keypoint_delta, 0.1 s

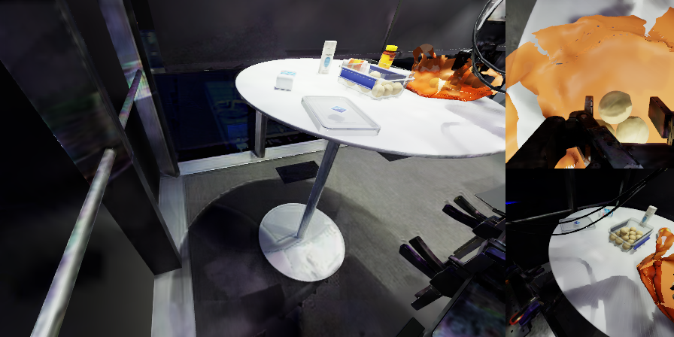R 724 181 721, 1 100 -2, -98 1 -20, 57. Camera 226, 3 64 77, 100 -4 0

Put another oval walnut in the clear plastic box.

R504515501496501505496500504
